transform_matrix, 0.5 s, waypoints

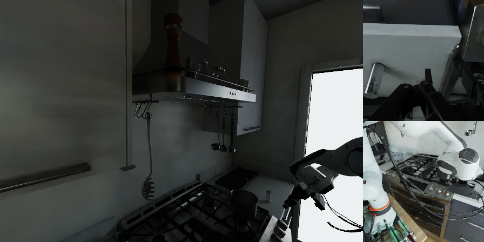R 470 -305 105, 50 18 -85, -35 94 -1, 46. Camera -6 688 703, 89 -45 -9, -45 -89 2
matrix: -0.795 -0.345 0.499 0.470 -0.296 0.938 0.177 -0.305 -0.530 -0.007 -0.848 0.105; gripper: 0.046

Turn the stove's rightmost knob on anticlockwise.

matrix: -0.942 -0.318 0.108 0.415 -0.316 0.948 0.039 -0.225 -0.114 0.002 -0.993 0.083
